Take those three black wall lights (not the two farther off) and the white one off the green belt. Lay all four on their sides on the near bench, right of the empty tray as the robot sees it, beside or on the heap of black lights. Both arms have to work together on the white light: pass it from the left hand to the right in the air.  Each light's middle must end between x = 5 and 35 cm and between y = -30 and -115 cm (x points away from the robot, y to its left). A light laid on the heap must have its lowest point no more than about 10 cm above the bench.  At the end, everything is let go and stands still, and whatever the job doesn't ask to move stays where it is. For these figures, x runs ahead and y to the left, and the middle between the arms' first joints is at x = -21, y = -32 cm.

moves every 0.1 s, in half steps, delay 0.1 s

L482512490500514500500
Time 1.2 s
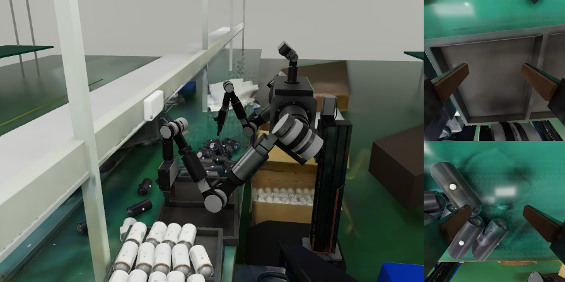C521 R511695815480598502518502598074e563694834 L458690585500600501515499599075e504684575

L465524483498526500500
L441536468496544501500
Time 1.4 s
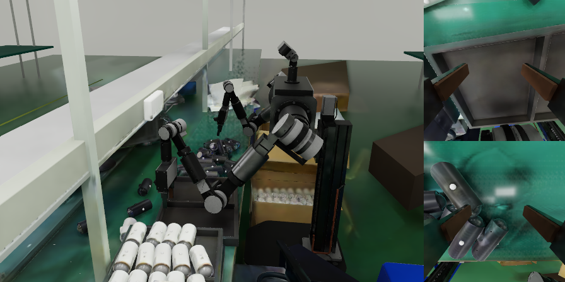C521 R511695815480598502518502598074e563694834 L454692584499600500525500597075e504683570

L421544458494562501500
L419526457494568503500
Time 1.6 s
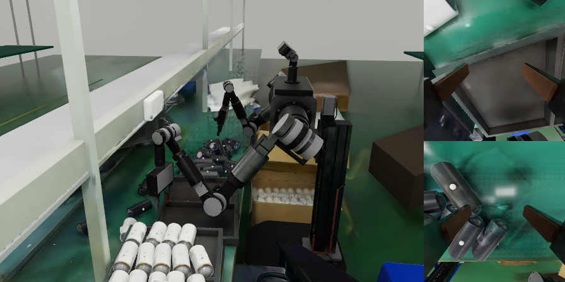C521 R511695815480598502518502598074e563694834 L448696581499600500542501591075e503682564

L420506463497570505500
L423496470498568502500
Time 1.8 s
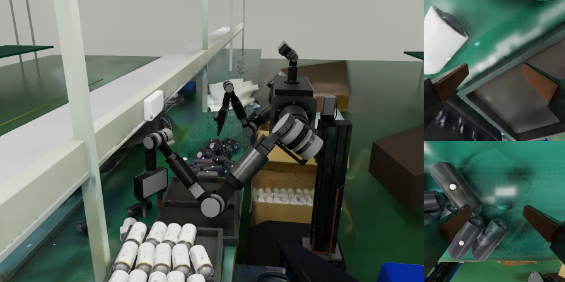C521 R511695815480598502518502598074e563694834 L436699576496600499570503571074e500676554

L428490474500568500500
L434492475500568498500
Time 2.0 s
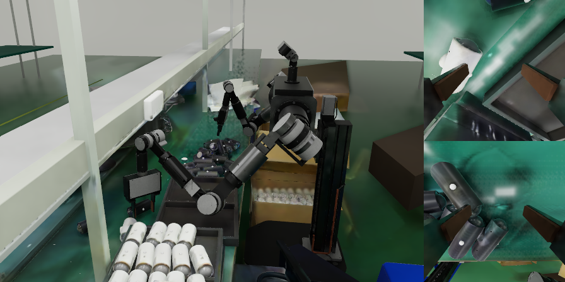C521 R511695815480598502518502598074e563694834 L430698574496600500583503556074e497671549

L438496474499566494500
L457498482499546494500
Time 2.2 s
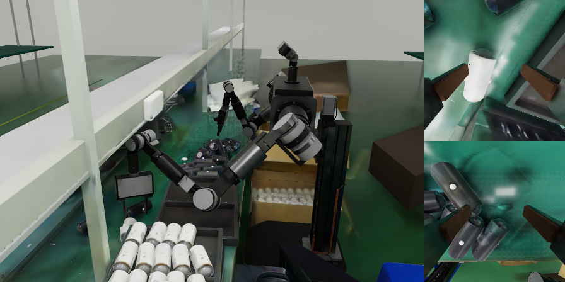C521 R511695815480598502518502598074e563694834 L423698572498600501595502532074e494664546

L472496488498530498500
L485498494500516500500
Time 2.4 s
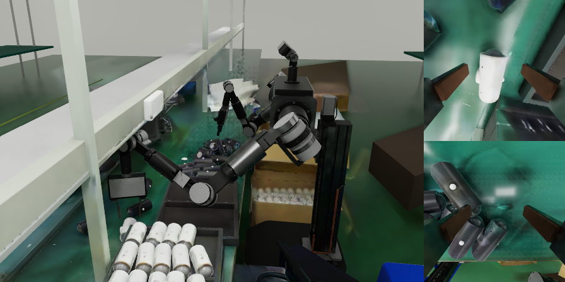C521 R511695815480598502518502598074e563694834 L419698570499600500599501516074e491658545

L496498499
hold
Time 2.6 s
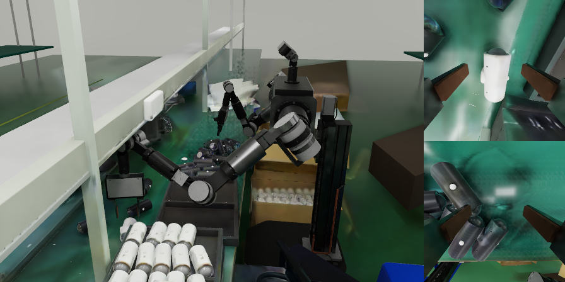C521 R511695815480598502518502598074e563694834 L418698569499600500599501513074e490657544

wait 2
L504516499500504500500
L510532499500508500500
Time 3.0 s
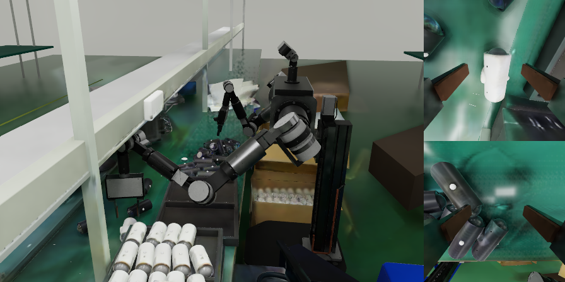C521 R511695815480598502518502598074e563694834 L418699569499600501599501511075e491658544

L510544497500506498500
L504550497
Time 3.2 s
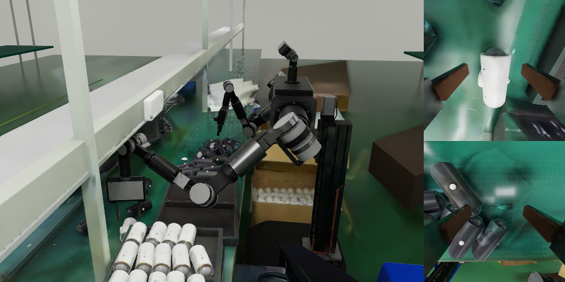C521 R511695815480598502518502598074e563694834 L419703569500600501600500509075e492660543

L502542500
L502532500
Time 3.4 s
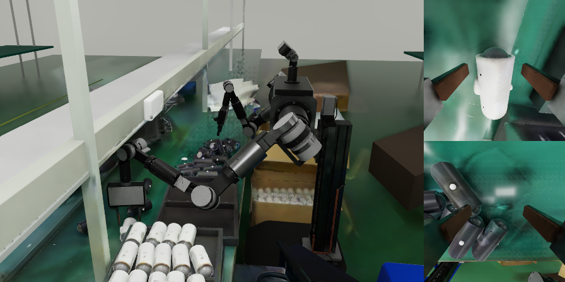C521 R511695815480598502518502598075e563694834 L419707569500600501600500509075e493662543

L502516500498502500461
L502504500498502500461
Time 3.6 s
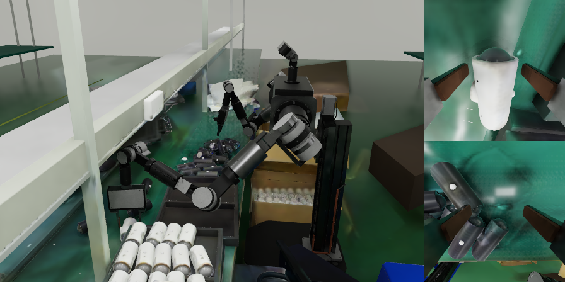C521 R511695815480598502518502598075e563694834 L419710569500600500600500508054e494663543

L500500500500500500482
L500500500500500500485
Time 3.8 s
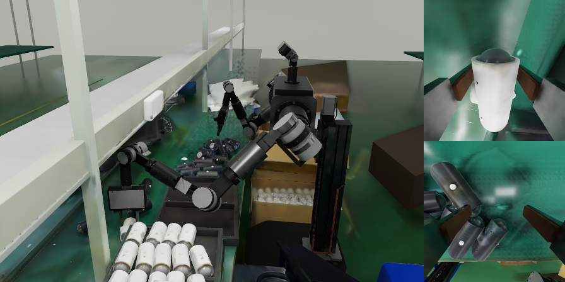C521 R511695815480598502518502598075e563694834 L419710569500600500600500508052e494663543

L500500500500500500485
L500500500500500500485
L500474500
L500448500
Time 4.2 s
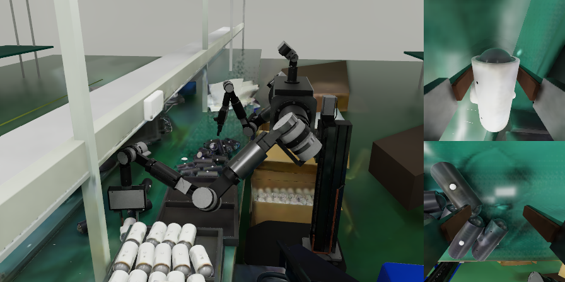C521 R511695815480598502518502598075e563694834 L419709569500600500600500508052e494662543

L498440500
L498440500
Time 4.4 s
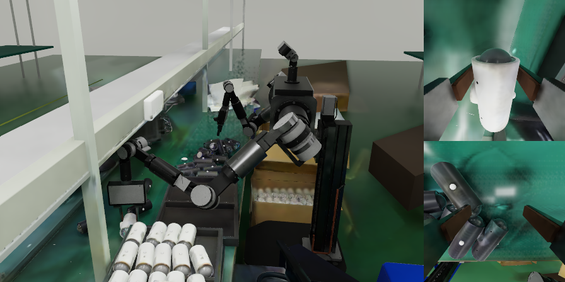C521 R511695815480598502518502598075e563694834 L420702569500600500600500508052e492659543

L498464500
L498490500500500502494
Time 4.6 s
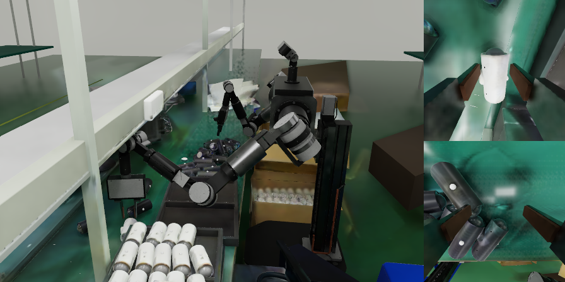C521 R511695815480598502518502598075e563694834 L419697569500600500600500508040e491658543

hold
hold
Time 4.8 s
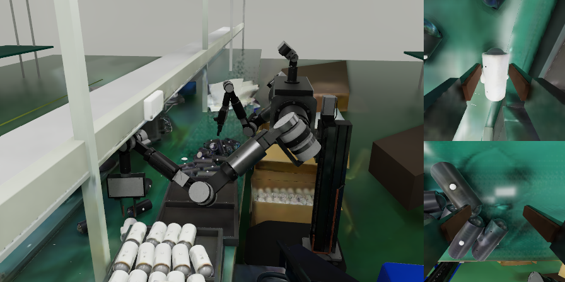C521 R511695815480598502518502598075e563694834 L419697569499600500600501508037e491657543

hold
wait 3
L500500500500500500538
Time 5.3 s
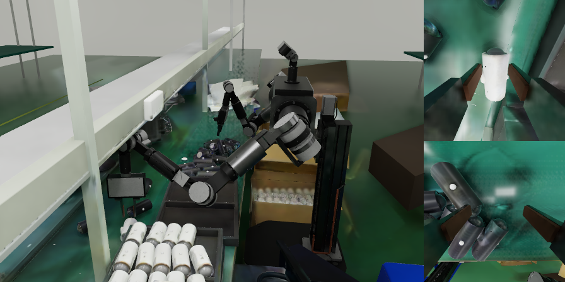C521 R511695815480598502518502598075e563694834 L419697569499600500600501508037e491657543

L500500500500500500538
L500500500500500500517
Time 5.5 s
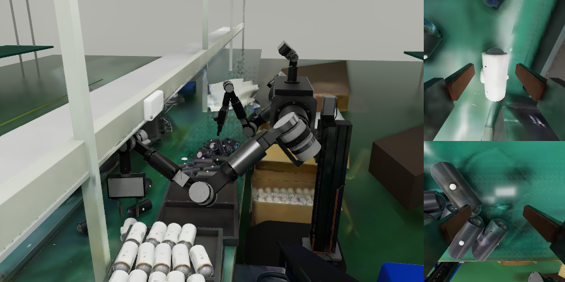C521 R511695815480598502518502598075e563694834 L419697569499600500600501508066e491657543

hold
hold
